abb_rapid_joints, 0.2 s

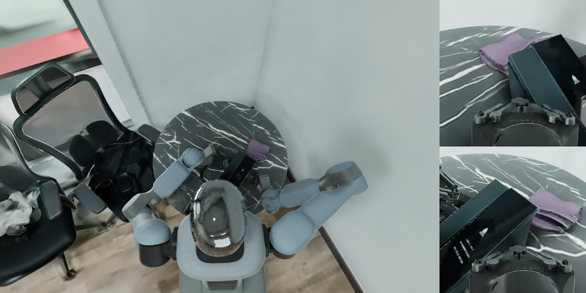R joints 21 36 -112 119 87 25 50, 430 -188 37, 75 17 -64, 23 -97 0, 0. L joints 27 -64 21 -83 -17 31 38, 507 -87 37, 23 -73 -64, -95 -30 0, 0. Camera -113 -6 1377, 47 0 -88, -3 -100 -1
T_ROB_R: MoveAbsJ [21.4,36.1,-112.3,119.2,86.6,25.5,49.8], vmax, fine, tool0;
T_ROB_R: g_MoveTo 0.0;
T_ROB_L: MoveAbsJ [26.7,-63.9,21.4,-83.3,-17.4,30.7,37.9], vmax, fine, tool0;
T_ROB_L: g_MoveTo 0.0;

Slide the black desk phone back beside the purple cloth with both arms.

T_ROB_R: MoveAbsJ [22.2,34.3,-112.9,120.6,85.8,24.8,49.8], vmax, fine, tool0;
T_ROB_L: MoveAbsJ [26.1,-63.5,21.1,-83.5,-17.7,31.1,38.7], vmax, fine, tool0;
